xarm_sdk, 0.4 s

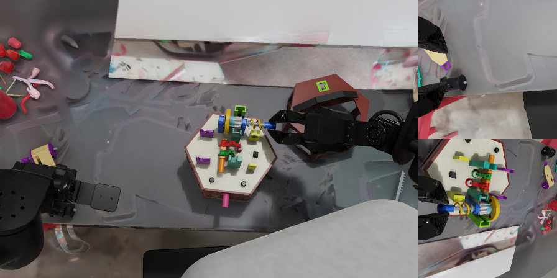R 412 -98 187, 37 59 -72, 92 -15 35, 14. L 301 376 101, 10 19 -98, -97 23 -5, 46. Camera 151 56 914, 31 -2 -95, -5 -100 0
right.set_servo_cartesian([412.4, -97.6, 186.7, 154.0, -37.1, 97.1])
right.set_gripper_position(125)
left.set_servo_cartesian([300.7, 376.2, 101.1, -177.1, 11.6, -102.9])
left.set_gripper_position(427)

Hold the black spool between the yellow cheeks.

right.set_servo_cartesian([412.4, -97.8, 186.5, 154.1, -37.0, 97.0])
right.set_gripper_position(0)
left.set_servo_cartesian([287.0, 397.1, 87.8, -177.9, 10.8, -98.0])
left.set_gripper_position(428)
